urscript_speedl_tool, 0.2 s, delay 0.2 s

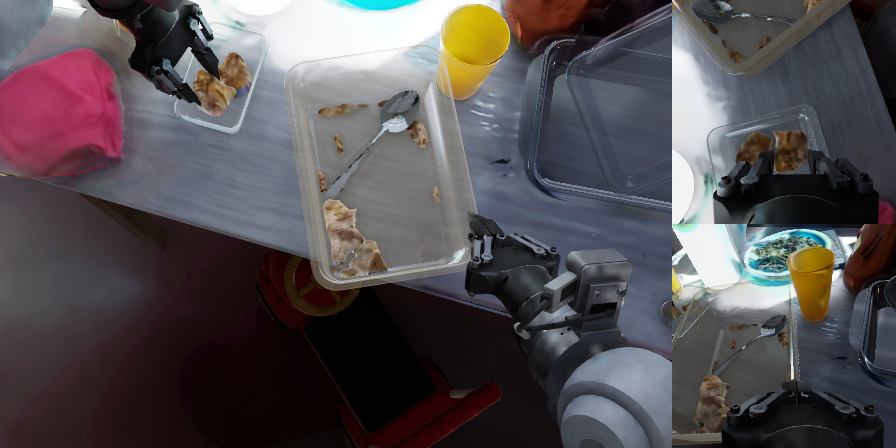R 141 731 178, -22 70 68, 98 16 15, 2. L -155 760 339, 24 96 -14, -50 0 -86, 36. Camera 811, 0 97 23, 100 0 0

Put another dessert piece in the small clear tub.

speedl(in_tool([0.000, 0.000, 0.000, 0.00, 0.00, 0.00]), a=5) # right
rq_move(255) # right
speedl(in_tool([-0.008, -0.006, 0.030, 0.00, 0.00, 0.00]), a=5) # left
rq_move(160) # left
